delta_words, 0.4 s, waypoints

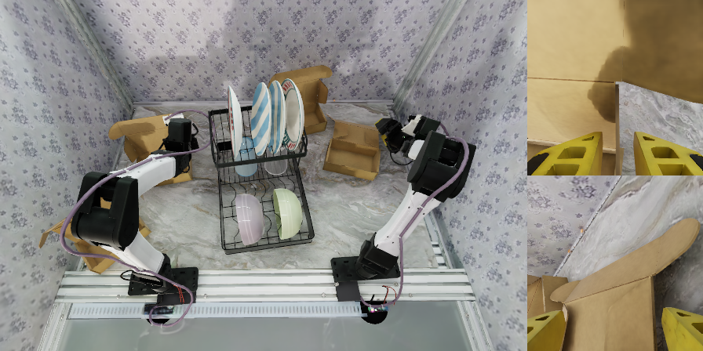R 439 777 645, -28 49 83, 59 77 -25, 61. L -290 723 572, -27 56 79, 95 3 31, 17. Camera 852, -1 86 50, 100 1 0

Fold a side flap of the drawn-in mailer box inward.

R down 12 away 4 tipaway 1 tipleft 1 close 1 L right 1 down 2 near 1 tipaway 0 close 1
